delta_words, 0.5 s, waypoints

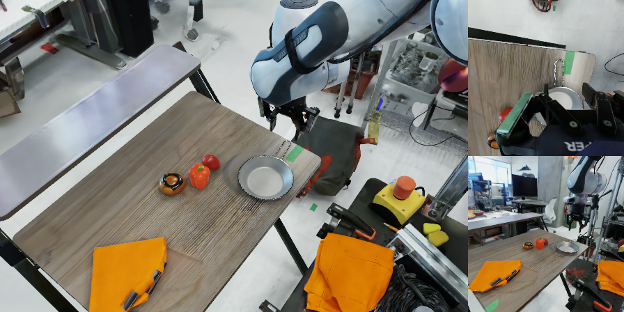R 124 733 683, 2 100 1, 87 -2 -49, 62. Camera 830, 0 77 64, 100 0 0

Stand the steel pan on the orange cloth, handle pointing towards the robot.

R left 2 down 75 near 1 tipleft 1 close 1
